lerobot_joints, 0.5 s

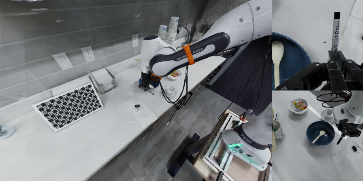R joints 17 23 6 -105 -4 126 15, 586 245 104, -3 -1 -100, -19 98 0, 10. Camera 274 599 601, 51 -43 -74, -63 -78 1
{"j1.pos": 17.0, "j2.pos": 22.9, "j3.pos": 6.3, "j4.pos": -104.5, "j5.pos": -3.9, "j6.pos": 125.7, "j7.pos": 15.4, "grip.pos": 11}

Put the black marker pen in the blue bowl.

{"j1.pos": 11.2, "j2.pos": 31.9, "j3.pos": 4.6, "j4.pos": -88.3, "j5.pos": -2.9, "j6.pos": 111.2, "j7.pos": 6.0, "grip.pos": 1}
